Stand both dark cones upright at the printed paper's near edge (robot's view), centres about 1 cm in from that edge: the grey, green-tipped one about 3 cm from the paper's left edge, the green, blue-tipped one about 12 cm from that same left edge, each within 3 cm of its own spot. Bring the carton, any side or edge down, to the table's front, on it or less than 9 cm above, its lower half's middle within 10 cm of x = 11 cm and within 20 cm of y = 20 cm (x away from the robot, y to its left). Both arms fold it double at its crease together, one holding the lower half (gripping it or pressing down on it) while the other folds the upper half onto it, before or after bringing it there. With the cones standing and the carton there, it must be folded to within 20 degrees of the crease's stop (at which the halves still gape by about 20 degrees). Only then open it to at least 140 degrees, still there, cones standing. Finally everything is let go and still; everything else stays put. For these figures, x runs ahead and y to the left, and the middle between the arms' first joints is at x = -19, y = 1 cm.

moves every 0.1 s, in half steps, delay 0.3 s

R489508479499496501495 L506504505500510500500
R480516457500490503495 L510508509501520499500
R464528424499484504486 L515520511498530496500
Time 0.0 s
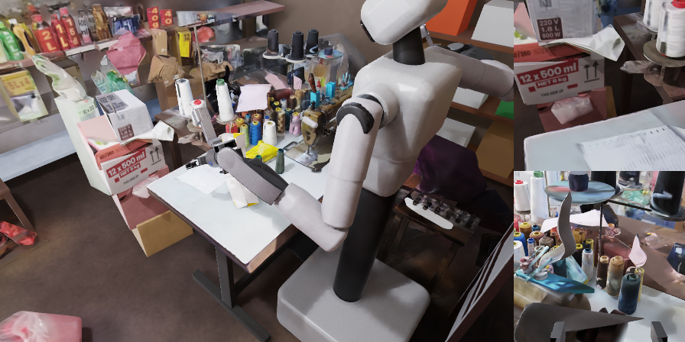C539 R636640600407526525525496597070e702620503 L451673477455558568584502554070e545665393

R453536403497480506488e505486462 L519526515498538496500
R445540391496476507482e507482463 L519526518497542497500
R447546386495476506487 L518526516497542497500
R445544385496476507482 L516524518498542496500
R444542387496476507488 L516524518498542496500
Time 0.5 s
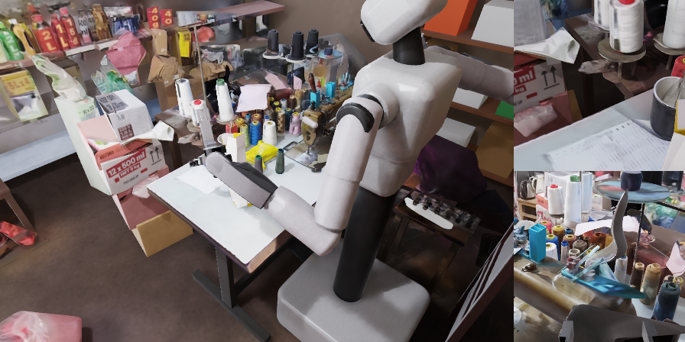C539 R628646583403523513513497599054e702620496 L456676481475558578595500531070e538661387

R440542388496478507484e503488479 L516524518498542496500
R437542391497480506489e504484484 L518524519498542496500e426452501
R434546391496482502487 L518522519498542496500e424450506
R430542396499486501491 L515526513496542499500
R426542400499488501490 L515522519498540496500
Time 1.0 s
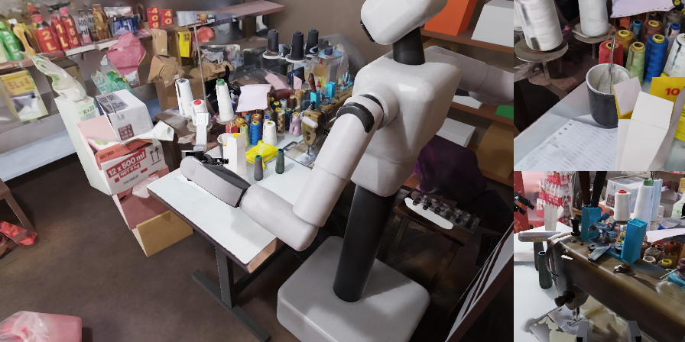C539 R613657555402517493492499600029e702620489 L463681487510557581599497490070e523653387

R423540403497490500493e495512487 L514518521498538496500
R418540406499492499493e491520486 L508514512499530499500
R416540405500492497495 L500514503496520502500
R415538409500494497495 L497510500497510500500
R415536409499494499500 L496504499e482472499
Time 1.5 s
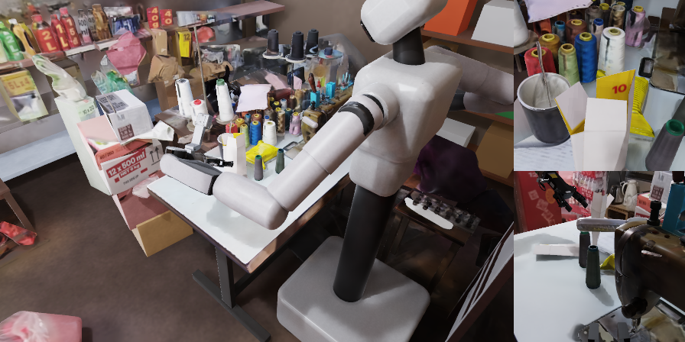C539 R595670530404519482482500598013e701622485 L469686492541556572589494454070e506642393

R418534412499494499500 L496502496e487476494
R421532417499494499500 L497504494
R438522438499496501494 L497504497
R456512457499498501494
R479508481 Le493484496
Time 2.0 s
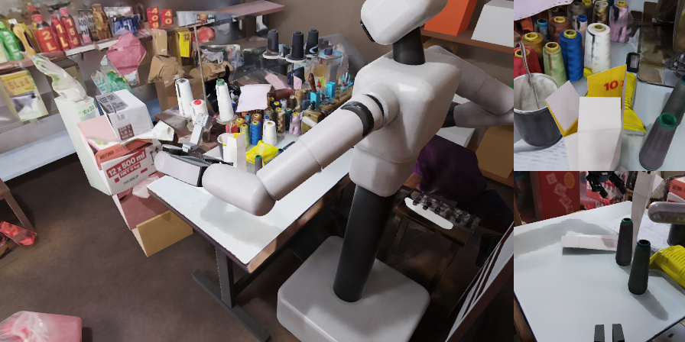C539 R575683507406525477476500597005e696631481 L469687492546557569585494448070e499634394

R493502493 Le491484495
L497502494
hold
hold
hold
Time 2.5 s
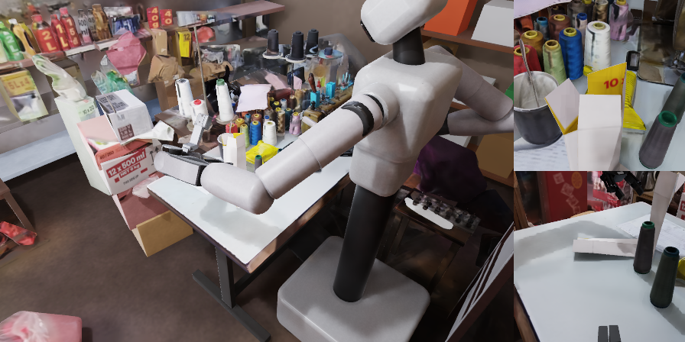C539 R568685500406524475475500597000e693636479 L469687492546557568585494448070e498632394

hold
hold
hold
hold
L505506521500506500500
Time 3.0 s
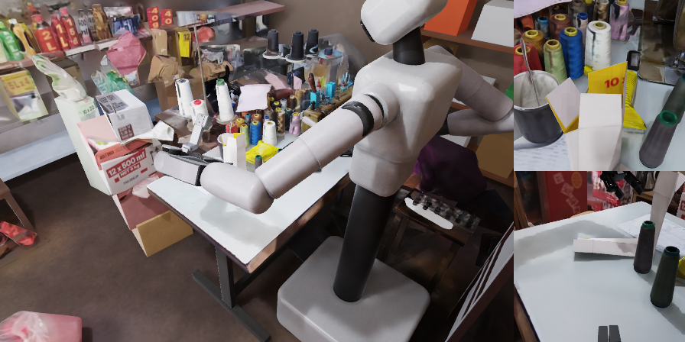C539 R568685500406524475475500597000e693636479 L469687492545557568586493449070e498632394

L509512541500514500500
L521512560501518501500
L527508568501518501500e477486573
L537504561500516500500e481482556
L536504546499514501500
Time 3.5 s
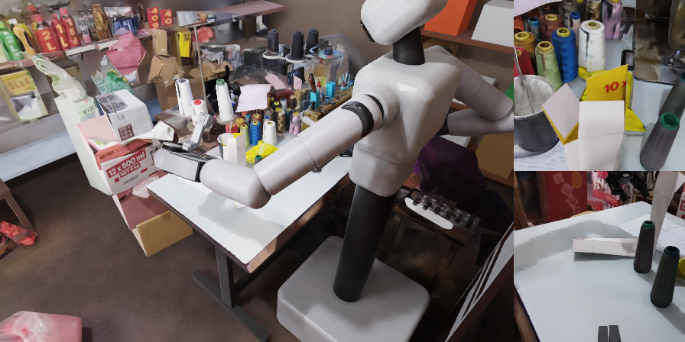C539 R568685500406524475475500597000e693636479 L470689497549557565582494443070e497633400

L534502539500510500500
L531502534500508500500
L518500519499504499460
L507500507499502499460e495490506
L500502500500500500460e494490500
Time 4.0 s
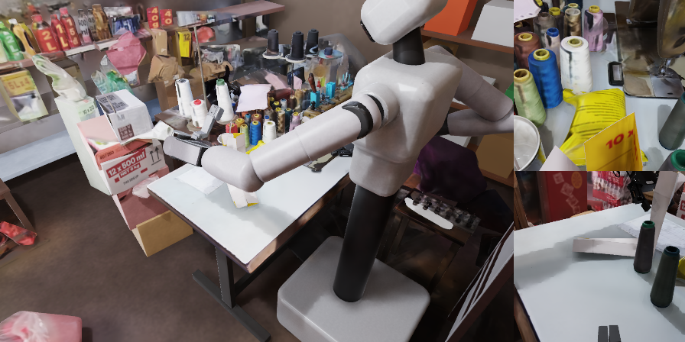C539 R568685500406524475475500597000e693636479 L479690510557557559575495434070e494631412

L496504496499500501460
L497504497499500501460
L499502499499500501460
hold
hold
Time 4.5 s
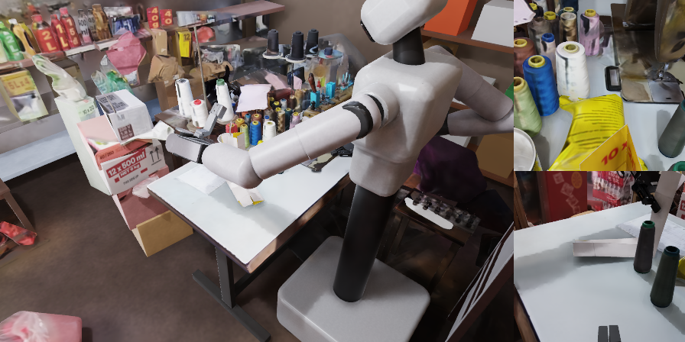C539 R568685500406524475475500597000e693636479 L481690511558557558573494432042e494630413

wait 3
L498480485500498500490
L496458469500494500490
L491458432501468499490
L488468403503444500490
L494492373499432499490
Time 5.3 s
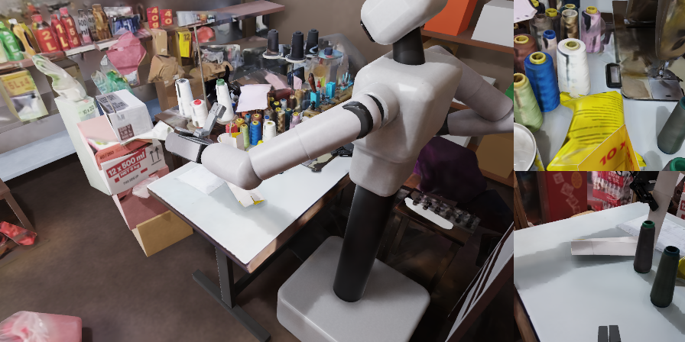C539 R568685500406524475475500597000e693636479 L480688509556558559575494434041e494628408

L501498377499428499490
L507508382499426499490
L508510391500424497490
L512516392500424494490
L511516396501424496490
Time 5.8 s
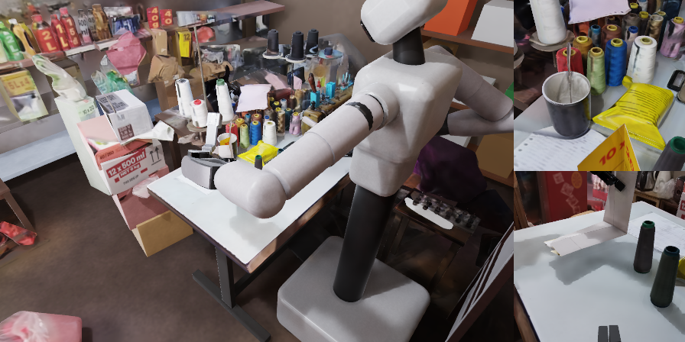C539 R568685500406524475475500597000e693636479 L472681486511555582599497488041e504611371

L510514400503424497490
L510514403504424496490
L511520423504438496490
L510526441504450496490
L510530474504474496490
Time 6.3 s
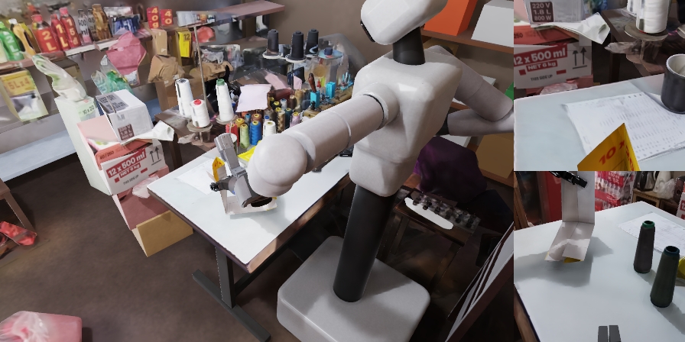C539 R568685500406524475475500597000e693636479 L468683458450552569580497559041e510588363

L513536501503496497490
L501522501501500499530
L499510499500498497530
L499502501500500500525
L497500503501500501507
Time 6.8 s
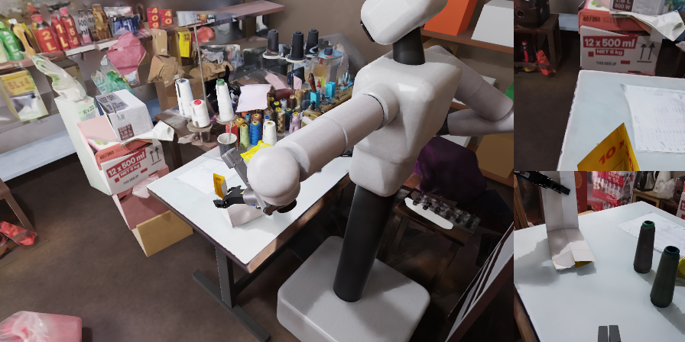C539 R568685500406524475475500597000e693636479 L469689448433552553560495580043e509594363

hold
hold
hold
hold
hold
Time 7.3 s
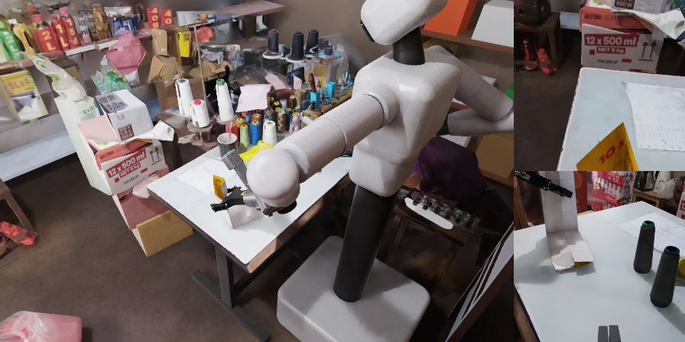C539 R568685500406524475475500597000e693636479 L469690448433552553560495580069e509595363

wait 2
L520498483
L541500470
L579504455500502500500
L600504450503506503500
L591510507501522499500
L568510570499538499500
L550496608499544499494
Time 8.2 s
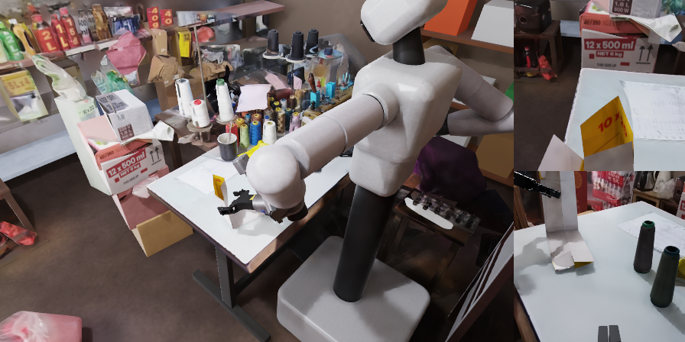C539 R568685500406524475475500597000e693636479 L478688442432548555561496579069e509593363

L543494613496542499494
L541488616499542501493
L541486618503544503500
L538488616504544504494
L531492609503542506500
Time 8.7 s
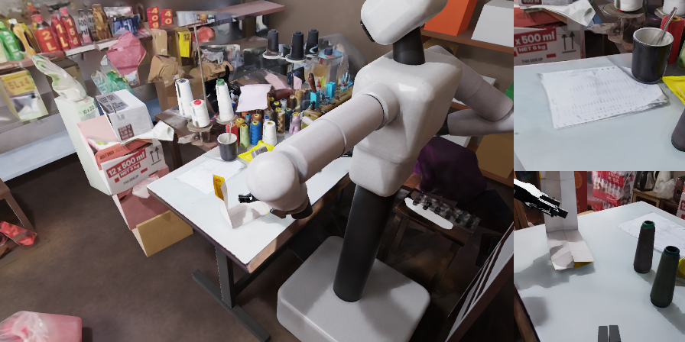C539 R568685500406524475475500597000e693636479 L494691460455552573584498554064e509597363

L522492585502532504500
L513490563502522504500
L506494532500510503500
L498496511
hold
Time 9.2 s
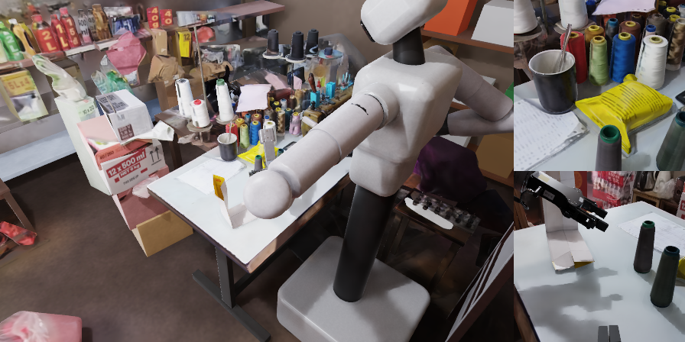C539 R568685500406524475475500597000e693636479 L504690485483551584598499521057e507608366

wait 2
L495512523
L491526546
L489534566503500500495
L486538574503500500495
L489534566
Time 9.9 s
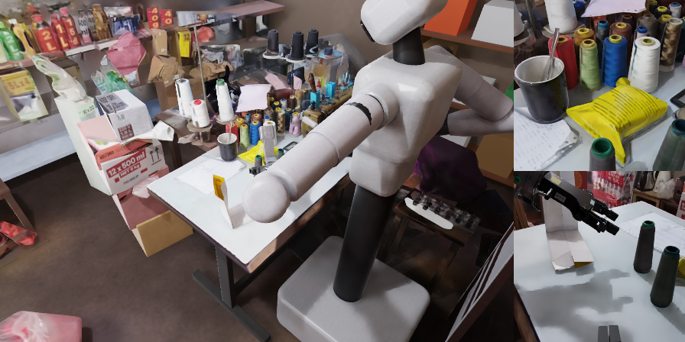C539 R568685500406524475475500597000e693636479 L504692491484551585598500518057e506614369

L490526556
L494514530500502500460
L498504511500502500460
L497500500500500503460
L500500500499500501470
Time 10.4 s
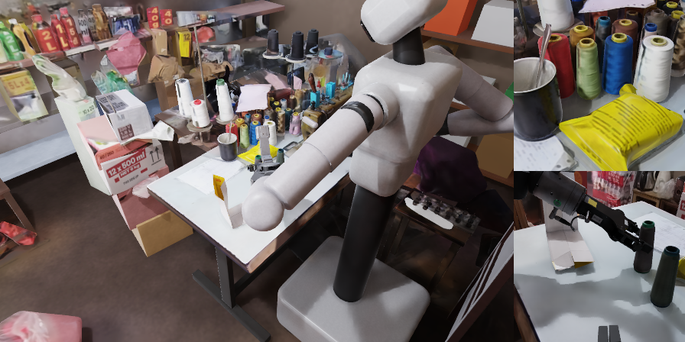C539 R568685500406524475475500597000e693636479 L501700505485550585598499518047e505629378

L501502499500500500470
L503500500500500500470
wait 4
L500478492
L495454482
L453446474503484500490
L418452471503466500490
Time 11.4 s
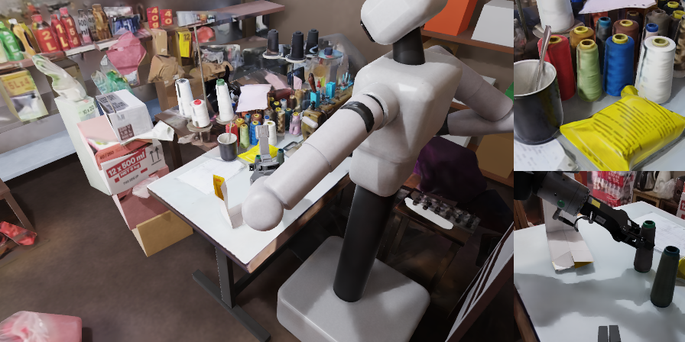C539 R568685500406524475475500597000e693636479 L501700506484550585598500518031e505629379

L399474468501456501490
L395490472501454501490
L393500472501450501490
L385500471501448501490
L391502474501452501490e509542519
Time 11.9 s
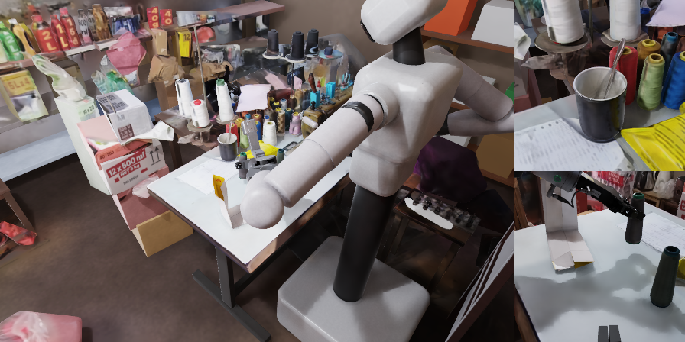C539 R568685500406524475475500597000e693636479 L484692498464551578591500542031e505624375

L390500473501452501490e511548524
L427520479501466499490
L457532491501482501490
L480536495500492500490
L491536495
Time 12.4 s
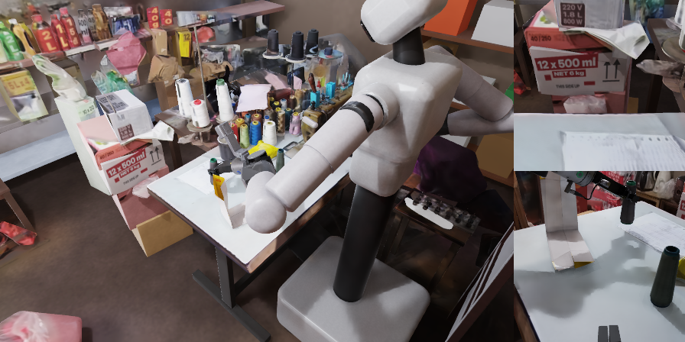C539 R568685500406524475475500597000e693636479 L458693491434551556565500576031e506632379

L497520497500500500522
L497510497500500500522
L496502499501500501518
L496502496
L497502497
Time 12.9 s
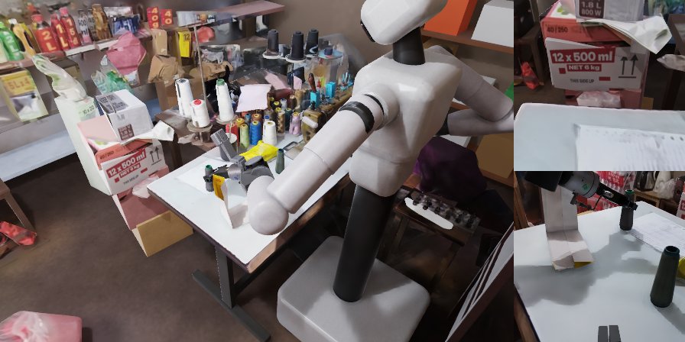C539 R568685500406524475475500597000e693636479 L454700490432550553561500579040e507636382

L497502497
L497502497
hold
hold
hold
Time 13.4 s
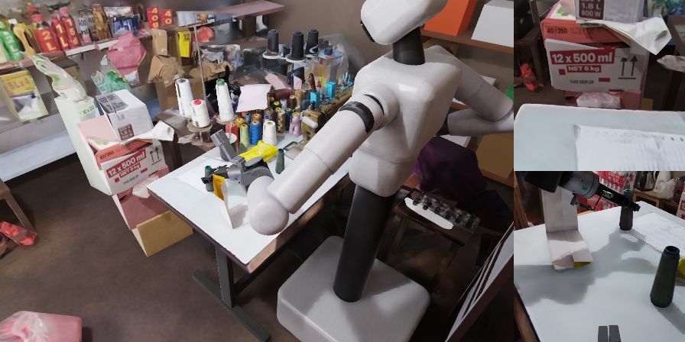C539 R568685500406524475475500597000e693636479 L454700490431550553561500579051e507636382

hold
L518486486
L536474473
L573462477501512499500
L598458481501522499500
L616472503499540499500
L624488524499552499500
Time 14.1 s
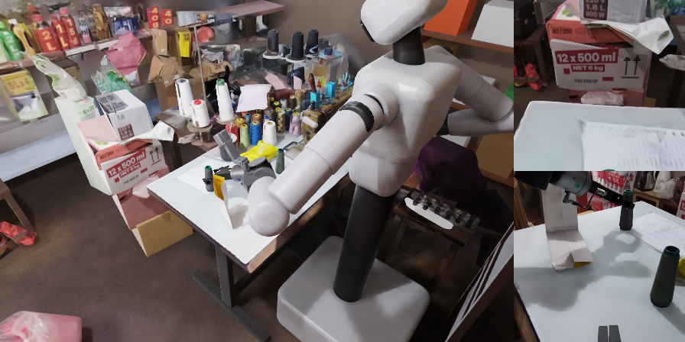C539 R568685500406524475475500597000e693636479 L458697486431550553561500579051e508633379

L619492527499554499500
L619492527500554497500
L617490528500554500500
L620492528500554500500e505490488
L617490528501554499500
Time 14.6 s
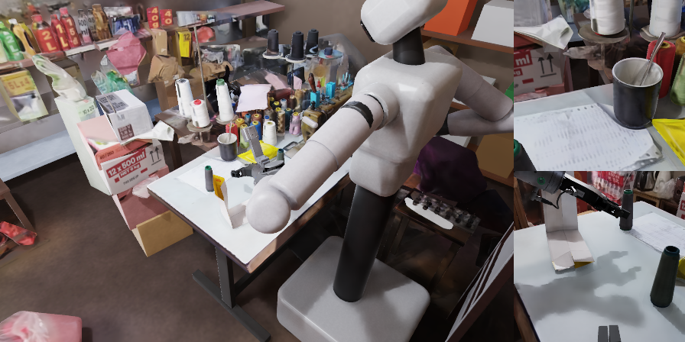C539 R568685500406524475475500597000e693636479 L487692489458550576587500549051e508621370

L612488529501552499500
L585488523500540500505
L563486520501528499505
L535488513501514499500
L515490508
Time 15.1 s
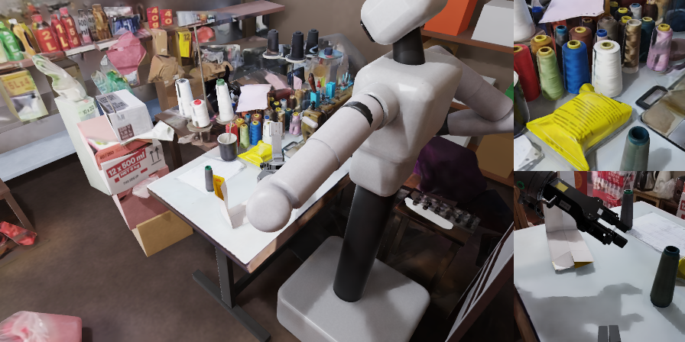C539 R568685500406524475475500597000e693636479 L515691496498551586600500503052e508619369

L507492504
L507492504
L507492504
L507492504
L503496503
hold
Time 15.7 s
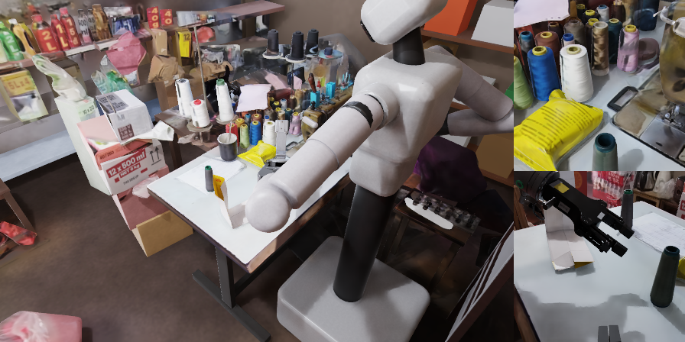C539 R568685500406524475475500597000e693636479 L521690497505551586600500494055e508620370

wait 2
L503512524
L504526547
L500540562
L498546571
L499540564
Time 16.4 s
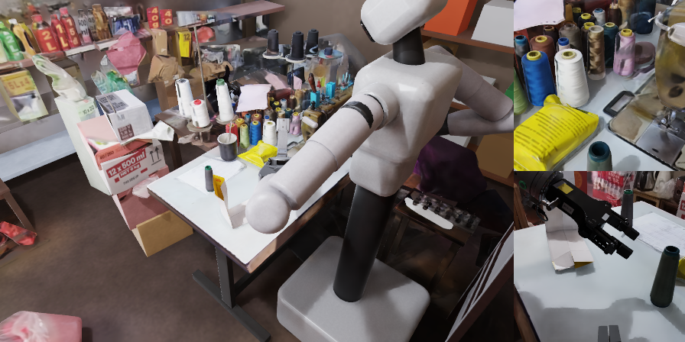C539 R568685500406524475475500597000e693636479 L523691501506550586600499493055e508624372

L497534554
L496522529500500500460
L493512507499500501460
L491508498499498501460
L491508498499498501470
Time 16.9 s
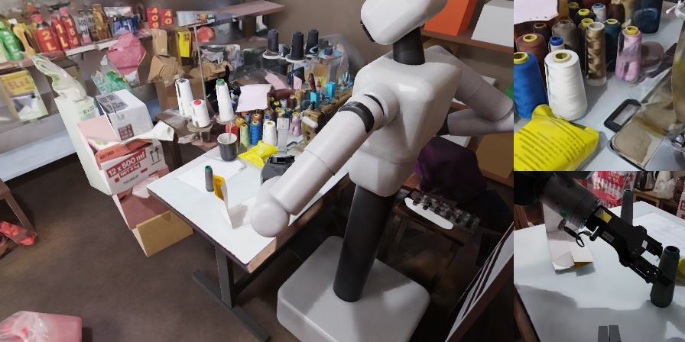C539 R568685500406524475475500597000e693636479 L524699516507550587600499493049e509639383

L494508497499498501470
L494508497499500501470
L496508496
L496506496
L496506496
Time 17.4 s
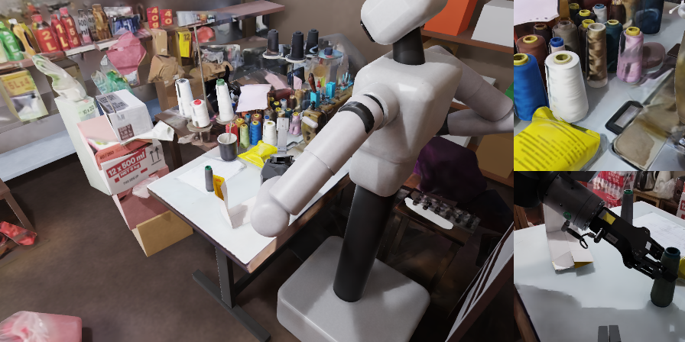C539 R568685500406524475475500597000e693636479 L524699517506549587600500493030e509640384

L496506496
L496506496
L497506497
L497506497
L497506497
L497506497
L497506497
L497506497
L497504497
L497504497
L497506497
L492480488
L488454478
L448444480501482501490
L415444490506466500490
L398468491506458500490
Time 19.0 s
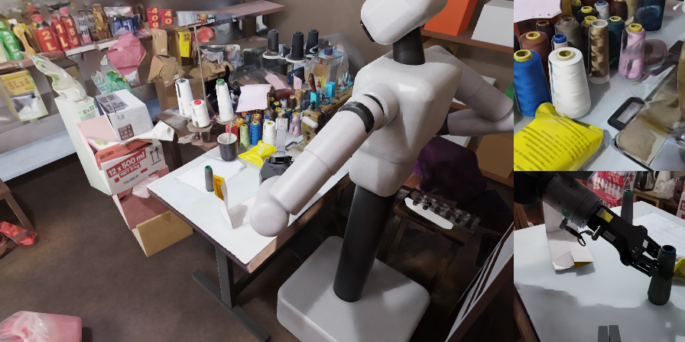C539 R568685500406524475475500597000e693636479 L522699514506551586600500493030e509638382

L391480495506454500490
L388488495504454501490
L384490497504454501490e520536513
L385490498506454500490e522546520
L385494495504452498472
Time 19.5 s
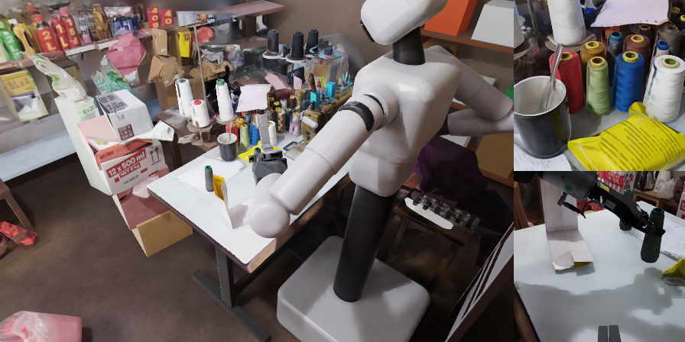C539 R568685500406524475475500597000e693636479 L496693509475552582596500528030e509635379

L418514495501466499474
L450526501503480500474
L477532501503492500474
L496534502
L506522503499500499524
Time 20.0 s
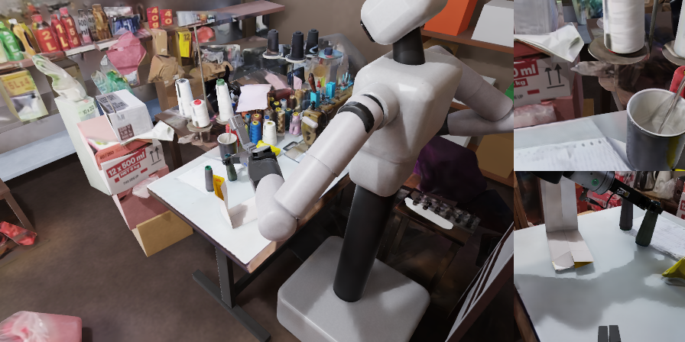C539 R568685500406524475475500597000e693636479 L470695507447550569579500561027e512644384

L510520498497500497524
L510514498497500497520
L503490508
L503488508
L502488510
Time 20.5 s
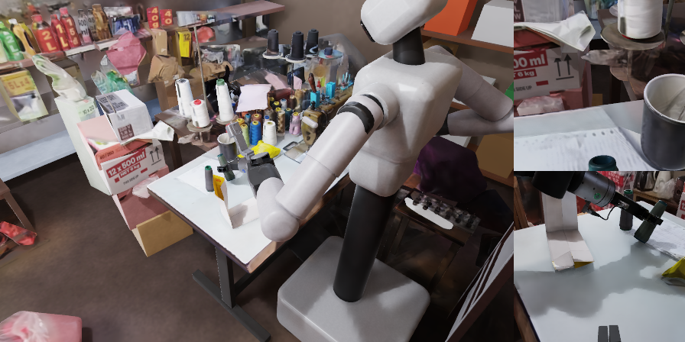C539 R568685500406524475475500597000e693636479 L468701506446551567578501563049e514646386

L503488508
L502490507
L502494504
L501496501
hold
